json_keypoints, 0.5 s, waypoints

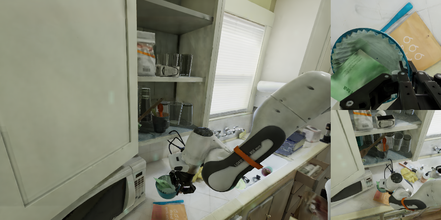R 513 146 153, 24 3 -97, -96 -13 -24, 4. Camera 228 572 688, 65 -71 -27, -73 -68 5
{"arm": {"points": [484.2, 142.7, 269.5, 525.0, 147.9, 156.1, 501.7, 144.7, 150.2]}}

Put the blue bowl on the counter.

{"arm": {"points": [553.5, 108.4, 204.6, 593.6, 115.8, 91.3, 574.2, 112.2, 86.1]}}
